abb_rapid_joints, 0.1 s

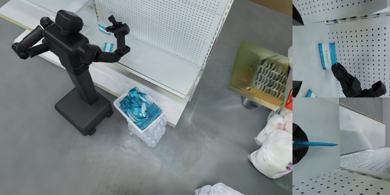R joints -54 -14 58 -72 -17 22 61, 484 131 73, -12 81 -57, 99 15 0, 9. L joints 72 9 8 -148 7 -1 -3, 263 233 112, 95 -13 -27, -15 -99 -3, 94. Camera -527 -1177 1715, 37 28 -89, 64 -77 2
T_ROB_R: MoveAbsJ [-53.7,-14.3,58.3,-71.6,-16.8,21.6,61.1], vmax, fine, tool0;
T_ROB_R: g_MoveTo 8.5;
T_ROB_L: MoveAbsJ [71.5,9.3,7.9,-148.5,6.5,-1.5,-3.4], vmax, fine, tool0;
T_ROB_L: g_MoveTo 94.4;

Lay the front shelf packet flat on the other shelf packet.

T_ROB_R: MoveAbsJ [-53.8,-14.4,58.5,-71.6,-17.1,21.5,60.8], vmax, fine, tool0;
T_ROB_R: g_MoveTo 0.0;
